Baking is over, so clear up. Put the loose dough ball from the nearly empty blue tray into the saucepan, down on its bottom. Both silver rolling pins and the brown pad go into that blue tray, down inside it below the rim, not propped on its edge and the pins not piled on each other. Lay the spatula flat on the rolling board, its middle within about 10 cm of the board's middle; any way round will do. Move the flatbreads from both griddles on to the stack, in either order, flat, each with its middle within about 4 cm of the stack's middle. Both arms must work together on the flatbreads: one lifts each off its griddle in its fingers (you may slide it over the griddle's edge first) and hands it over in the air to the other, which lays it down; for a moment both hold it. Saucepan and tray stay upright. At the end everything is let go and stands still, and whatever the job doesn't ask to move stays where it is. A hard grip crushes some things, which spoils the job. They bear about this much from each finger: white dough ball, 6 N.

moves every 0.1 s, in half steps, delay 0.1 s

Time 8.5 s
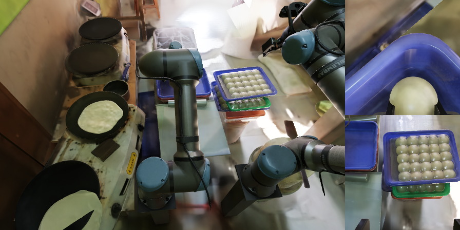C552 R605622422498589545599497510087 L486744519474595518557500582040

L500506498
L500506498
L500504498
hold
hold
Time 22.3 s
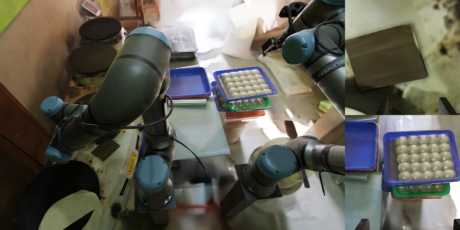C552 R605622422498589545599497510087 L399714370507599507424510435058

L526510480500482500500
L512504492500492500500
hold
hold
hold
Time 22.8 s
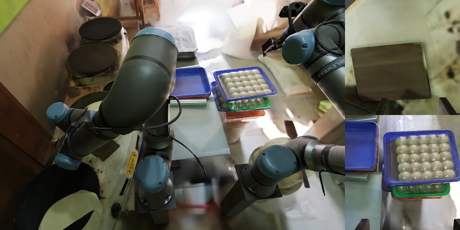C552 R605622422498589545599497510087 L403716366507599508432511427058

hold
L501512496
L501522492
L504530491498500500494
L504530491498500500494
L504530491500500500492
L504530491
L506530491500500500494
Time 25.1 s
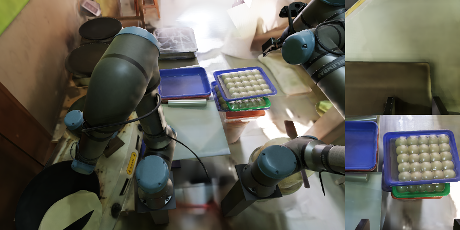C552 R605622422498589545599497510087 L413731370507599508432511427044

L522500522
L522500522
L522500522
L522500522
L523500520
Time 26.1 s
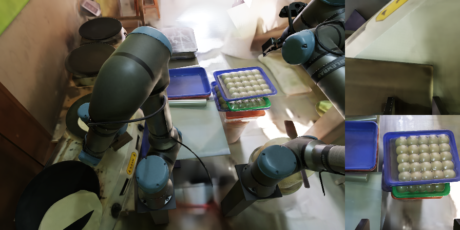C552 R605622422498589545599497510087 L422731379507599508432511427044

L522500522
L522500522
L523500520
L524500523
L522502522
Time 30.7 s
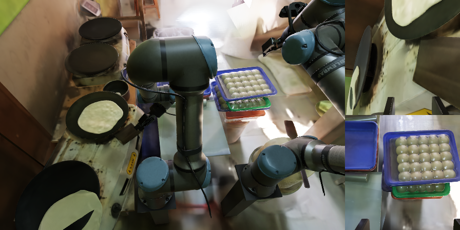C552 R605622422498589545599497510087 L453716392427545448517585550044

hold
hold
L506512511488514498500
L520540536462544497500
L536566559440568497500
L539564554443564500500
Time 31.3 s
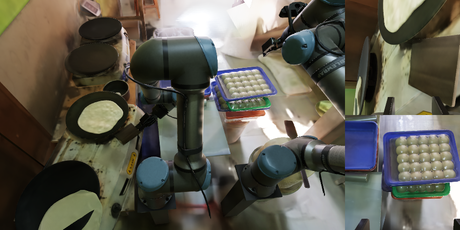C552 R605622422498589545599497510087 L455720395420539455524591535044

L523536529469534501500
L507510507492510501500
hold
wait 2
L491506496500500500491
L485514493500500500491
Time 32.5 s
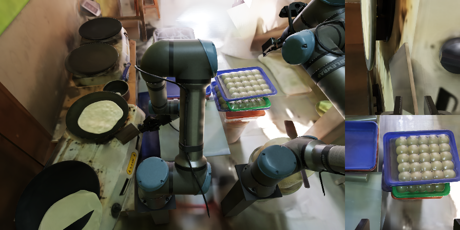C552 R605622422498589545599497510087 L455730399411531466529595511026

L477504490
L477502490
L478502488
L485502493498500500476
L492502497498500500476
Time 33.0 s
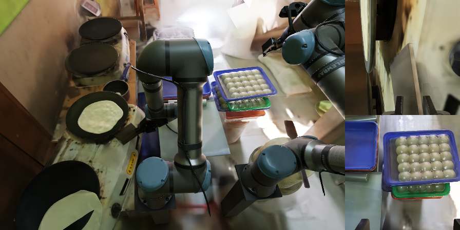C552 R605622422498589545599497510087 L449731397411531466529595511023

L498500498498500500477
L500500498500500500489
L500502498500500500489
L500502498500498500489
hold
hold
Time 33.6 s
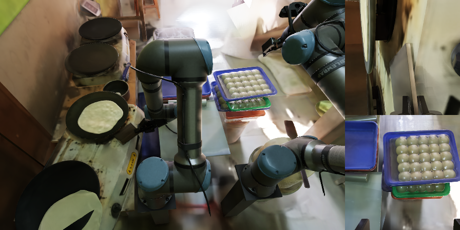C552 R605622422498589545599497510087 L449731396411531466529595511011

hold
hold
L502490500
L504478501
L506468503
L507468505500502502490
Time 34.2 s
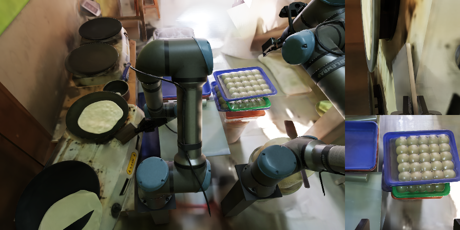C552 R605622422498589545599497510087 L450729396411531465529595511010

L511470506499502504491
L513470508499502506492
L513468508499500506493
L513468508499500506494
L513470508499500506495
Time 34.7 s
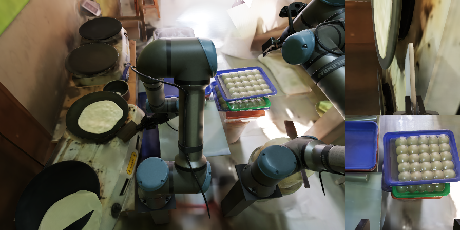C552 R605622422498589545599497510087 L452722397410528465526596509006

L513470508
L513470508499500504495
L513468508499500504495
L515470509499500506495
L513470508499500506495
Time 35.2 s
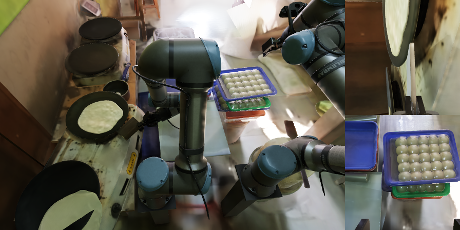C552 R605622422498589545599497510087 L455716398410524465523597508006

L513470508499502506495
L513470508499502506495
L515468509
L514468511501500506495
L513468508
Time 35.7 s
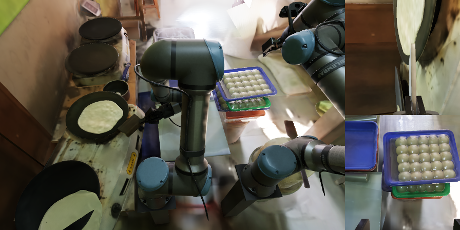C552 R605622422498589545599497510087 L458710399409520465519598506006

L513470508499500506495
L509482504
L505490505
hold
hold
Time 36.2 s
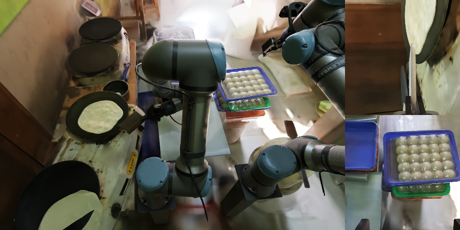C552 R605622422498589545599497510087 L460706400408517465516598506006

hold
L503500507502500498495
L512504522505502495495
L526508547510504488495
L544510575514508480495
L560510598517512473495
L576506619520518467495
L591498638523524463495
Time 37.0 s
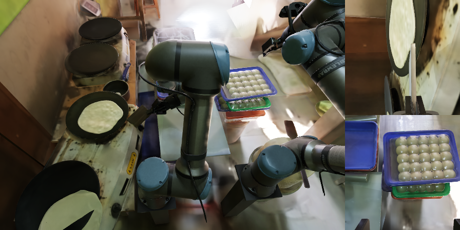C552 R605622422498589545599497510087 L470708418410536474533593514006

L603486650525530462495
L616472657525536462495
L625456656527540464495
L630440649526544468495
L629430634525546472495
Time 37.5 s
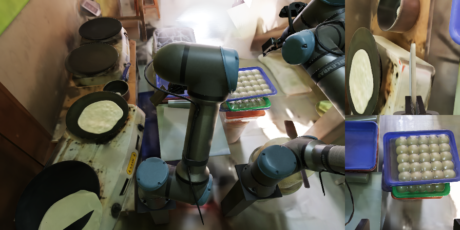C552 R605622422498589545599497510087 L496702452422562508563576518006

L619424617523544476495
L605426594522538481495
L581436569516530489495
L552458542511518494495
L521478518505508497495
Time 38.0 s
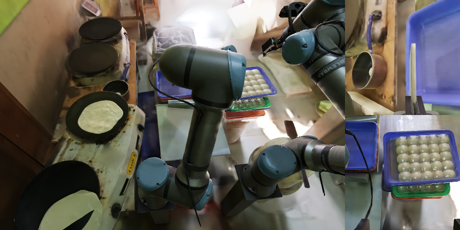C552 R605622422498589545599497510087 L517689471436568536575565509006

L505492505
L502496500
hold
hold
L495518507
L480566521
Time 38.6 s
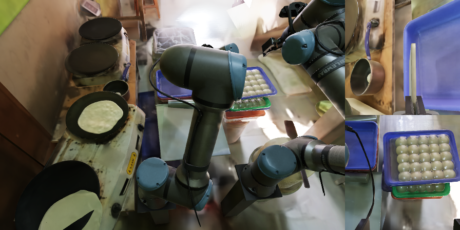C552 R605622422498589545599497510087 L519687473438569538576564508006

L462628534
L445666533
L445660525
L457616511
L479558502
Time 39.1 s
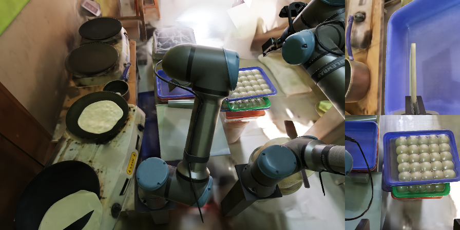C552 R605622422498589545599497510087 L509717479438569538576564508006

L492518499
hold
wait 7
L500510500
L500522500
L500530500
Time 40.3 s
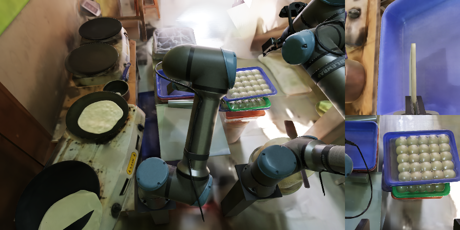C552 R605622422498589545599497510087 L508720479438569538576564508006

L500530500
L502526500
L504524499498498500495
L515516497494494499516
L525508494488490498516
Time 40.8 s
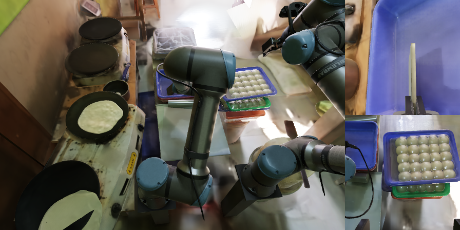C552 R605622422498589545599497510087 L508726479438569537576564508006

L529508495484488499523
L527510497482486499511
L522514500482484499506
L520522500482484497500
L518524501482484497500
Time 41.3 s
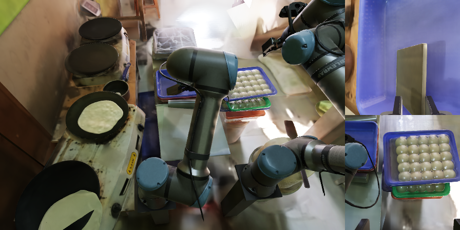C552 R605622422498589545599497510087 L513730478435574521576564508028

L516526501482484497500
L514526500482484499500
L512526500482486499500
L510526502486488500500
L510528502488490498500
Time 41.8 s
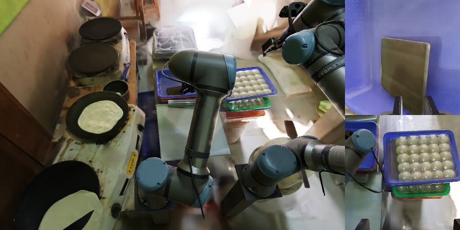C552 R605622422498589545599497510087 L517736478435576501576564508028

L510528502490492498500
L510528502490492498500
L516516503494494499500
L522506504
L520498502
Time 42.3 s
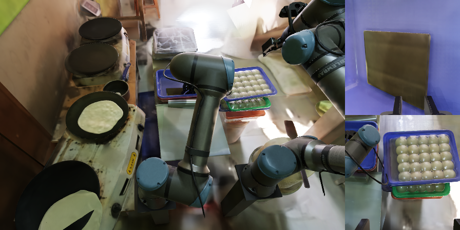C552 R605622422498589545599497510087 L519741478436577493576564508028

L518490501
L514482500
L514472502
L509466504
L508464503
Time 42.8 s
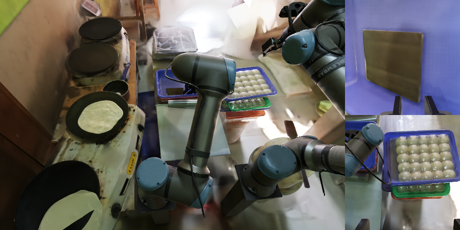C552 R605622422498589545599497510087 L522738478436577492576564508028

L508464503
L508464503
L508464503
L506474503
L506486503
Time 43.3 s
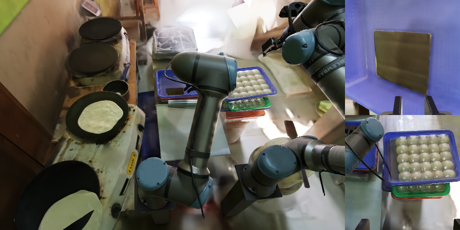C552 R605622422498589545599497510087 L523732478436577492576564508028

L504494503
L504494501
L504494501
L504494501
L502496500
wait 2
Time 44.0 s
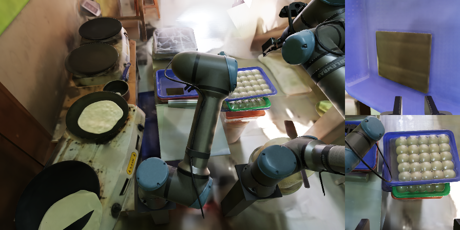C552 R605622422498589545599497510087 L523731478436577493576564508028

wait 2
L490498500
L461494501499494496500
L415488499497488491500
L369482497495480485500
L332476486495474481500
L301470475496468477500
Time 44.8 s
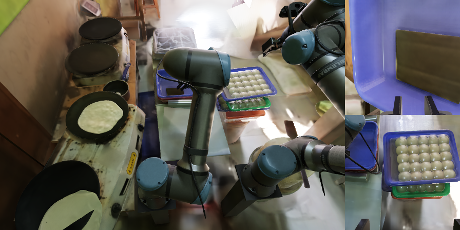C552 R605622422498589545599497510087 L503728478444581485580558515028

L280466457499466473500
L267462438501464472500
L261462415504462468500
L263460395508460469500
L274460377514460468500
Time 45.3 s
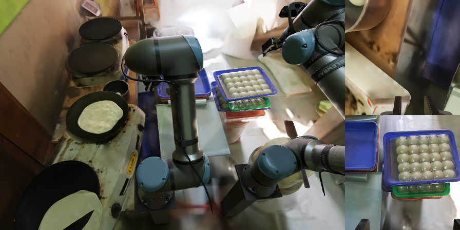C552 R605622422498589545599497510087 L451719463471592473583538540028

L289460361517460471500
L310462348521462473500
L331464342524464478500
L355466342526466482500
L379470347527470484500
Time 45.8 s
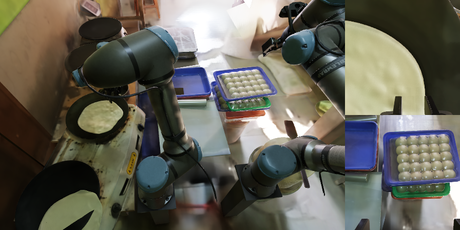C552 R605622422498589545599497510087 L409710430496599485573513568028

L401474357526472488500
L421478370523476494500
L439480388521478498500
L455484409516482499500
L469490432514486499500
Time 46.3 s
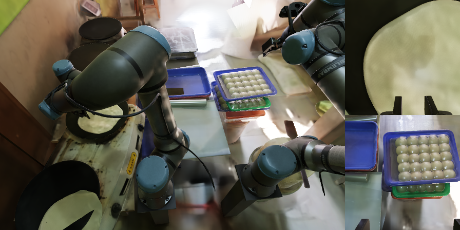C552 R605622422498589545599497510087 L391705401502600504559496581028

L483496458508492499500
L493500481
L499500496
hold
hold
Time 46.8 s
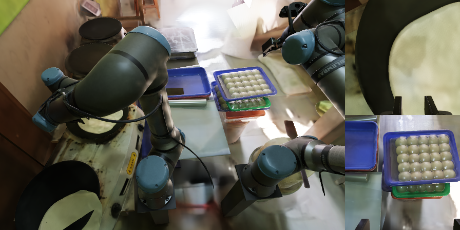C552 R605622422498589545599497510087 L389704396502600507556493583028

hold
R497502504
R491510517500496498500
R479522537501490494500
R469538558502484490500
R457552574504480489500
R449566584504476487500
R437580592505472483500
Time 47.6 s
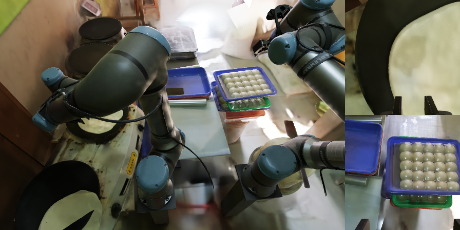C552 R598631435499588547597490522087 L389704396502600507556493583028

R430594595503468480500
R422608594506466479500
R419620589506462479500
R417630581506460477500
R416640571507458475500
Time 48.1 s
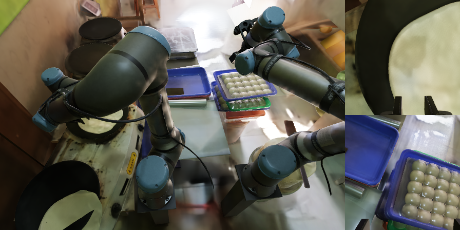C552 R580655456499586551584473547087 L389704396503600507556493583028

R417646558507458473500
R421650543507458473500
R428650530507458473500
R434650515507458473500
R443644502509460473500
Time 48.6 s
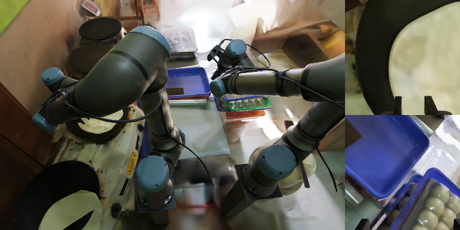C552 R564685465500583555560456567087 L389704396503600507556493583028

R451636489509460473500
R461626481509462473500
R470616474507464473500
R479604468507466475500
R486590465506468477500
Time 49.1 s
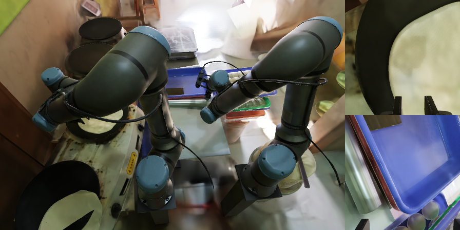C552 R554717461499579561525441577087 L389704396503600507556493583028

R492576466505472481500
R495564469505476483500
R501552472505480485500
R502540476504482487500
R501528482504488491500
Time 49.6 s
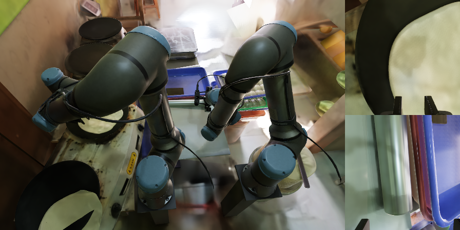C552 R553730455498577564503437577087 L389704396503600507556493583028

R500516488501492494500
R501506494
hold
hold
hold
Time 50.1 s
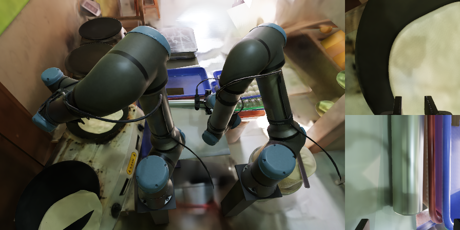C552 R553733453498577564497436577087 L389704396503600507556493583028

hold
R499508506500500500465
R500516512498500500465
R499522518496500499465
R499522518496502499480
R499522516496502499495
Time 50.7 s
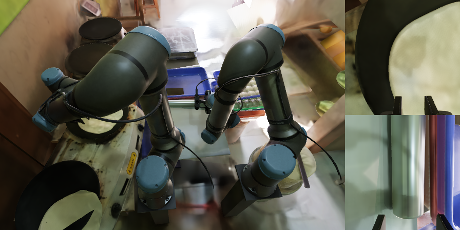C552 R553735455498578563497437578055 L389704396503600507556493583028

R499524516
R501524516
R499524516
R499522516
R499522516
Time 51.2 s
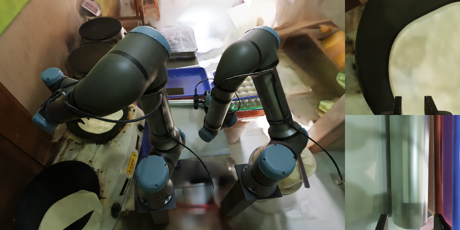C552 R553740459499578562498438578052 L389704396503600507556493583028

R500514512
R500514510
R498514510
R500514510
R501512508
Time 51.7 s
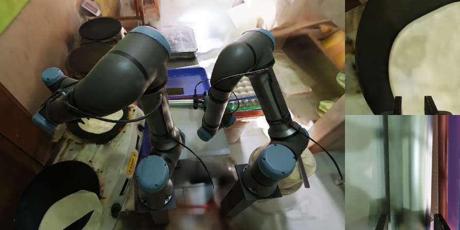C552 R553744462499578562498438578052 L389704396503600507556493583028

R501512508
R499510506
R499506504498500500460
R500502500498500500460
R500500500500500500460
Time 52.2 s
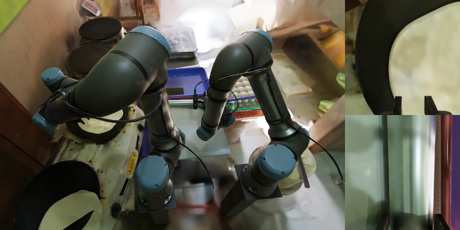C552 R553745463499579561498439579047 L389704396503600507556493583028

R500498500500500500460
R498500500500500502460
R498500500500500500460
hold
hold
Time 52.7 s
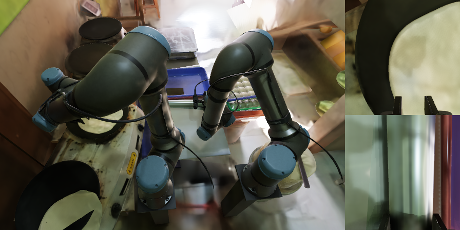C552 R553745463499579562498438579047 L389704396503600507556493583028

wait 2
R501500496
R502498490
R502498488
R500496488
R499496492
